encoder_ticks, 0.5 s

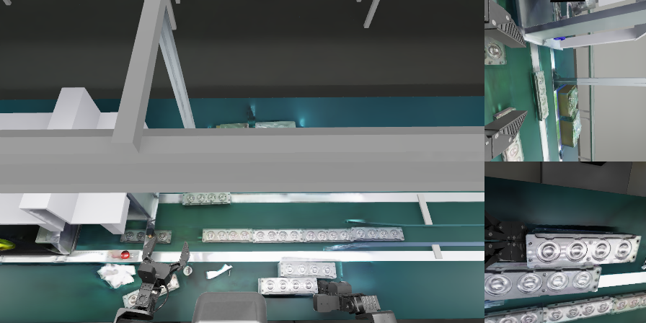R joints 58 -25 -34 -140 29 -5 73, 203 -310 20, 26 31 -92, 96 0 27, 0. L joints 48 13 10 -143 14 16 -5, 371 231 121, 95 -16 -28, -16 -99 0, 108. Camera 54 -39 1281, 48 1 -88, 0 -100 -1
2713,1768,1662,456,2382,1994,2876,0,2590,2196,2160,421,2206,2234,1993,108

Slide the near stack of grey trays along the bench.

2695,1786,1771,383,2459,2067,2884,0,2590,2196,2160,421,2206,2234,1993,108
